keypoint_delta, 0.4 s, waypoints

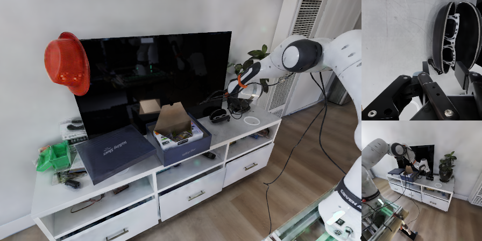R 355 609 1098, -16 93 35, -45 -38 81, 41. Camera 743, 0 54 84, 100 -1 0

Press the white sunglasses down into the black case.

R504497490494499499497503492
